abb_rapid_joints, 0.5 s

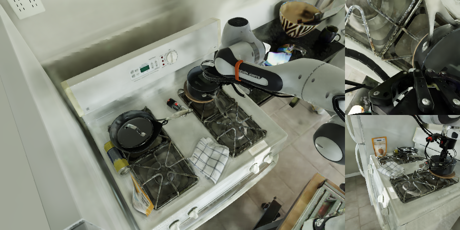R joints -8 33 -6 -77 4 110 52, 700 -157 116, 0 0 -100, 92 39 0, 4. Camera 360 491 950, 39 -38 -84, -70 -71 0
MoveAbsJ [-8.2,32.7,-6.0,-77.0,3.8,109.8,52.4], vmax, fine, tool0;
g_MoveTo 3.9;

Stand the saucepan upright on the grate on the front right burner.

MoveAbsJ [-9.2,28.0,-5.4,-77.9,2.7,105.9,45.7], vmax, fine, tool0;
g_MoveTo 0.0;
